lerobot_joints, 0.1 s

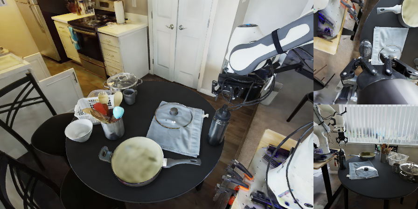R joints -16 -18 -5 -154 0 136 46, 368 -137 320, 0 2 -100, 91 41 1, 62. Camera 204 552 830, 50 -58 -65, -76 -65 -1
{"j1.pos": -16.3, "j2.pos": -18.0, "j3.pos": -4.8, "j4.pos": -154.3, "j5.pos": -0.3, "j6.pos": 135.8, "j7.pos": 45.6, "grip.pos": 70}

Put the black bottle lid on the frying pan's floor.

{"j1.pos": -18.2, "j2.pos": -22.7, "j3.pos": -4.1, "j4.pos": -157.3, "j5.pos": -2.5, "j6.pos": 134.6, "j7.pos": 49.2, "grip.pos": 70}
